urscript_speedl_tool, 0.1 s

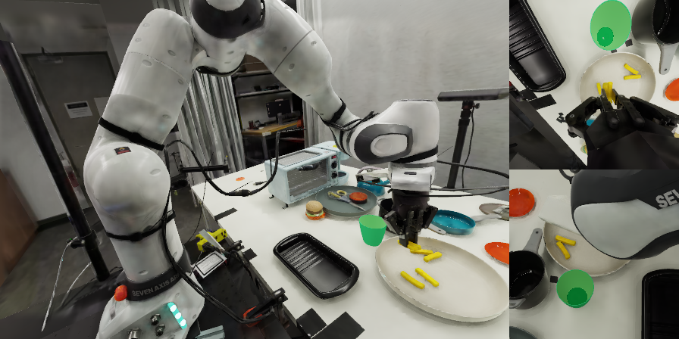R 334 399 432, 1 100 -6, 99 0 15, 20. Camera 504, -5 32 95, 99 16 0

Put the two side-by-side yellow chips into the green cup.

speedl(in_tool([0.087, 0.001, -0.028, 0.00, -0.16, 0.01]), a=5)
rq_move(254)
